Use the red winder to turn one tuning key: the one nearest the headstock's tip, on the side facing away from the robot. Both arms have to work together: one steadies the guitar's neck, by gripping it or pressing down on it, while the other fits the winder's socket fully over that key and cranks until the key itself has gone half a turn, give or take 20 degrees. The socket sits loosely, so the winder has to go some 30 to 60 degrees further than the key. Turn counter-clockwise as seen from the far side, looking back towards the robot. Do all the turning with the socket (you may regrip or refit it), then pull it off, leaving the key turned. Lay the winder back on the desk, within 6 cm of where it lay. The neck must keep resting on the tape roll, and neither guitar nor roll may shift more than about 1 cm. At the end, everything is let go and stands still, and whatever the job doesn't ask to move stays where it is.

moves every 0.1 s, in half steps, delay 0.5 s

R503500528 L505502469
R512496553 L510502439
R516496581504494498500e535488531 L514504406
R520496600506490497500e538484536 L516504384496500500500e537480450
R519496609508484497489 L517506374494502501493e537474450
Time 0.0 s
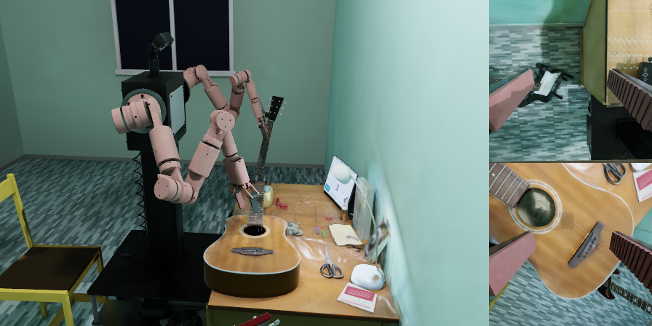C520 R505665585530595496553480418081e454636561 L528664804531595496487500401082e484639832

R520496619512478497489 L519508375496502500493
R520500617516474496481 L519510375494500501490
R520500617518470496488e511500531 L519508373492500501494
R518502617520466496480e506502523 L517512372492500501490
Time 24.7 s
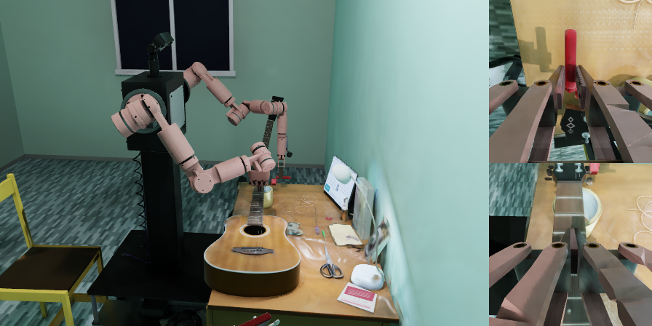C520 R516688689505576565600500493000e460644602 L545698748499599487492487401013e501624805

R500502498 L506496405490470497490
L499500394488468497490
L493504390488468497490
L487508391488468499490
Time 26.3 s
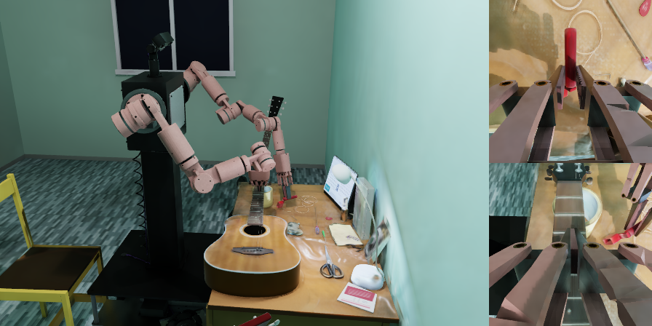C520 R516688689505576565600500493000e460644602 L548702696516594471545467417013e492617770

hold
hold
hold
hold
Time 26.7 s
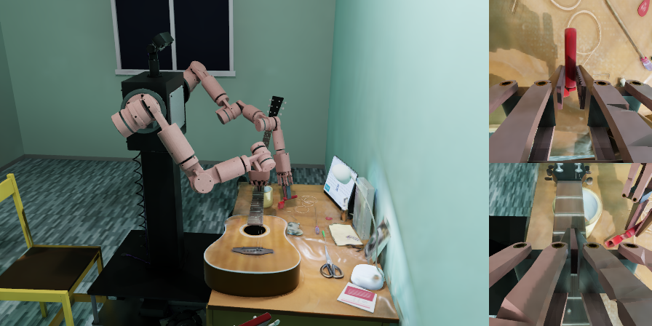C520 R516688689505576565600500493000e460644602 L548702696516594470545466417013e492617770

hold
hold
hold
R500488498500500500514 L498506504502500502508
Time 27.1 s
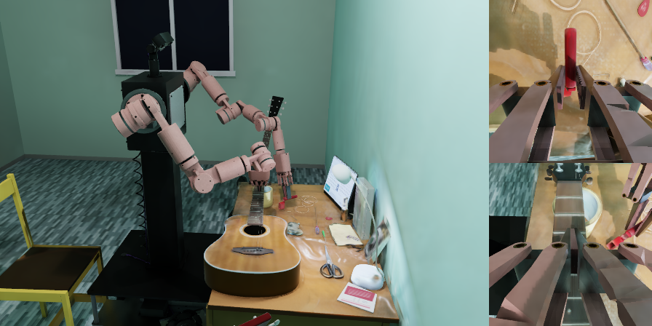C520 R516688689505576565600500493000e460644602 L548702696516594470545466417013e492617770

R500472498500500500508 L497510508504500502500
R500462500500500500520 L493506511506500501500
R502458502500500500513 L491504515506500503500
R502462500500500500519 L491502515506500503500
R500464500500500500511 L492502517506500503500
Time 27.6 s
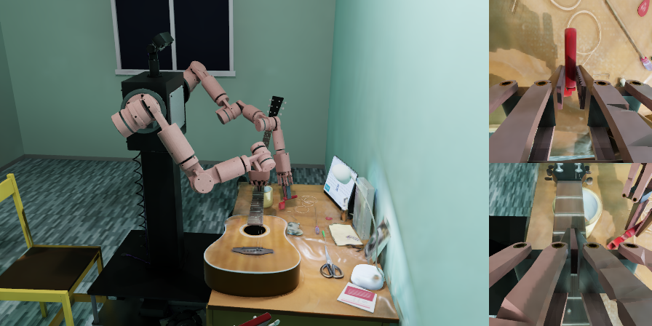C520 R516687689504576565600500493000e461643602 L548703696516594471545467417013e492617770

R500482500500500500507 L490504517504500504500
R502496500 L490504515506500503500
L491504515506500503500e504492500
L491502515504500504500
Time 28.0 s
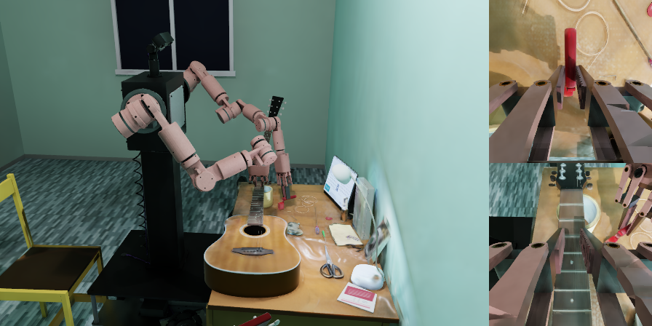C520 R515681689503577564600501493020e463642602 L547703699515596475546471416014e492615769

L494504517504500502500
L493508515504500502500
L493514515504500502500
L493516513504500502500
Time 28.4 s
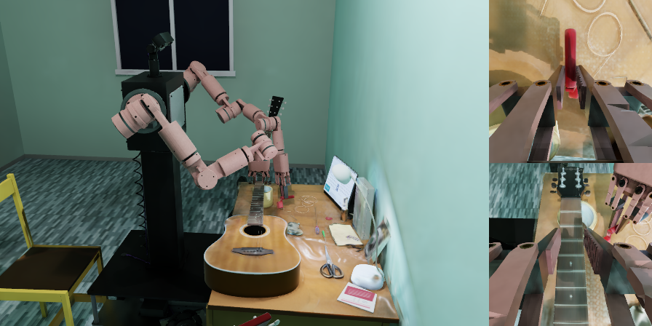C520 R515678689504577564600501493028e464640602 L544705702512597479547476415014e492615769

L493520511
L495522509
L497524506
L496524504498500500500
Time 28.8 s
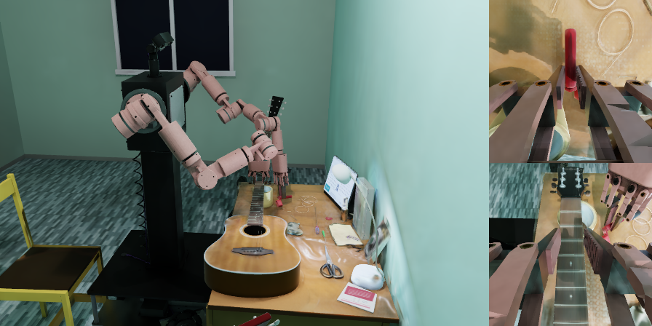C520 R515678689504577564600501493028e464640602 L542705705510598482547479414014e493615769

L498512502e503512512
L498506502
hold
hold
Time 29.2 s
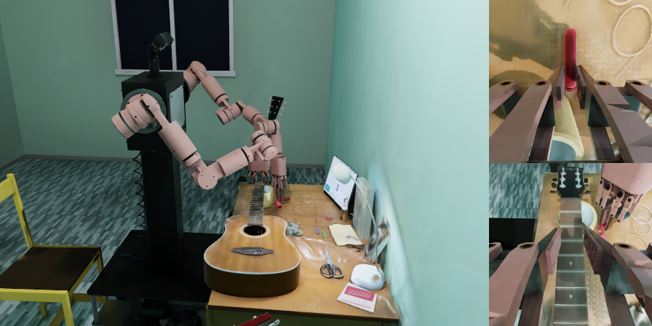C520 R515678689504577564600501493028e464640602 L541710708509598484548481414014e492617770

hold
L500500500500500500514
L500498500500500500513
L500498500500500500508
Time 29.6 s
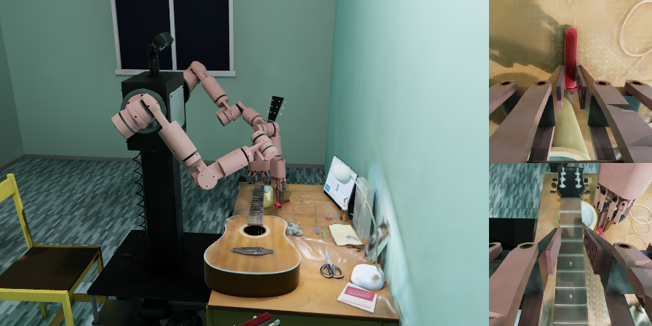C520 R515678689504577564600501493028e464640602 L541713708509598483547481414014e492619771

L500496500
L498478502500500500505
L498460504500500500505
L499436508500500500513
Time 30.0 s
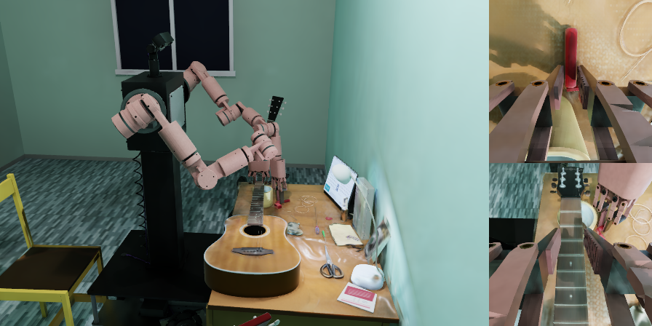C520 R515678689504577564600501493028e464640602 L541713708509598483547481414021e492619771

L497416508500500500510
L499410506498500498511
L501410506500500498506
L499430506
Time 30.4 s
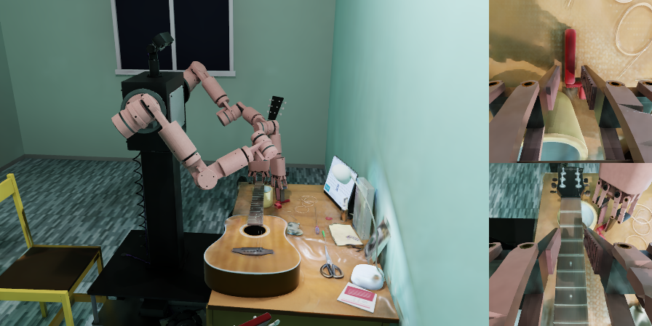C520 R515678689504577564600501493028e464640602 L540709708509598483547481414028e493619773

L500444502
L500472502
L502492500
hold
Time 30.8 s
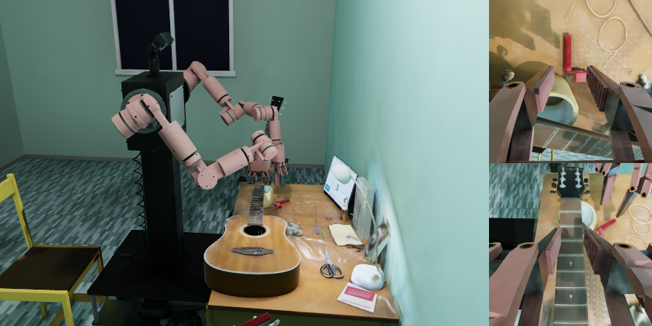C520 R515678689504577564600501493028e464640602 L539692710509598484547481414042e496618777

hold
hold
hold
hold
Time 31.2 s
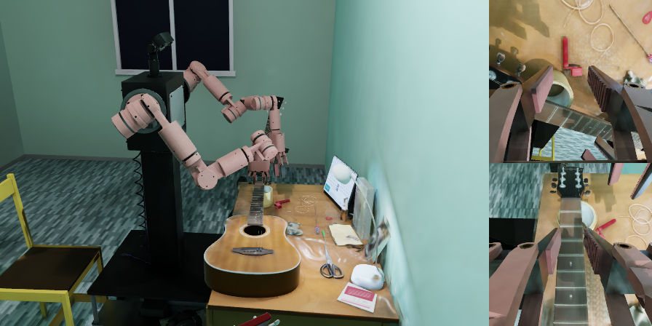C520 R515678689504577564600501493028e464640602 L540683710510598484547481414043e498615777

hold
hold
hold
hold
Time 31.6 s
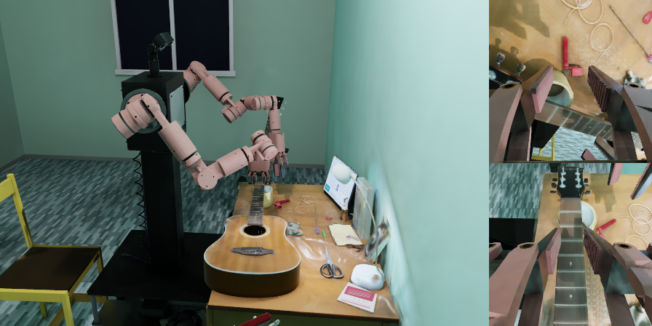C520 R515678689504577564600501493028e464640602 L540683710510598484547481414043e498615777

hold
hold
hold
hold
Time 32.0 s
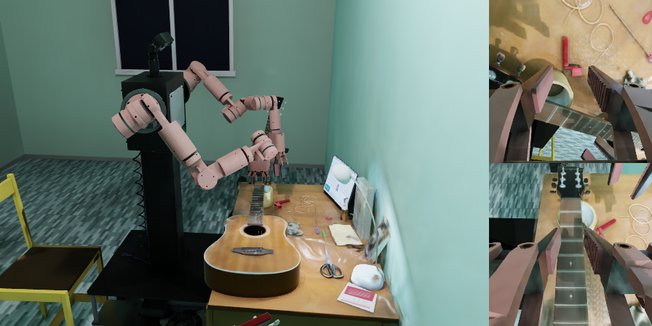C520 R515678689504577564600501493028e464640602 L540683710510598484547481414043e498615777

done
